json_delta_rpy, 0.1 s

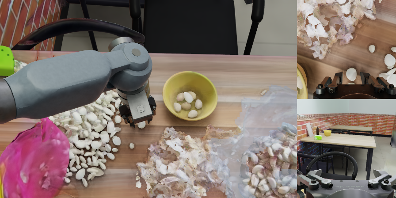R 423 -323 310, 93 28 -24, 29 -96 2, 103. L 515 125 15, 3 -7 -100, -40 91 -7, 37. Camera 105 50 945, 46 6 -88, 13 -99 0

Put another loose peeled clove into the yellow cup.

{"left": {"grip": 0.13}}
